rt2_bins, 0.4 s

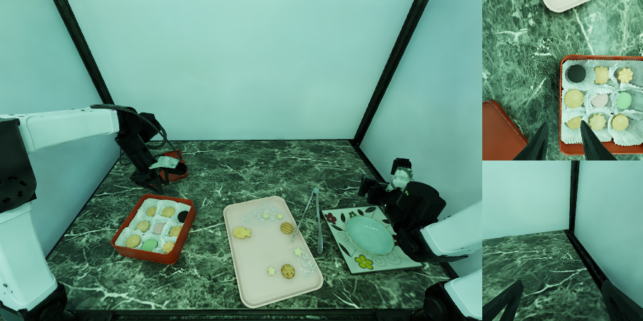R 352 -434 123, 96 -24 -15, -24 -97 -2, 94. L 335 252 112, -9 -29 -95, -99 13 6, 41. Camera -87 1 580, 76 1 -65, 0 -100 -1

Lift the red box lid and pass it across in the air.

0 128 128 128 128 128 128 0 173 153 104 144 124 202 146
